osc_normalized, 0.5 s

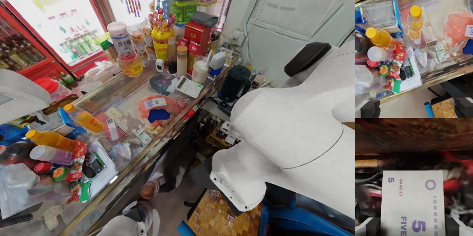R 113 -535 -248, -10 -17 -98, 90 40 -16, 63. L 325 236 362, -2 -1 -100, 1 -100 1, 78. Camera 59 -20 600, 42 -24 -88, -50 -87 0

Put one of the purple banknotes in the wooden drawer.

[0.000, 0.002, -0.066, -0.013, -0.010, 0.009, -0.55, 0.000, 0.000, 0.000, 0.000, 0.000, 0.000, -1.00]
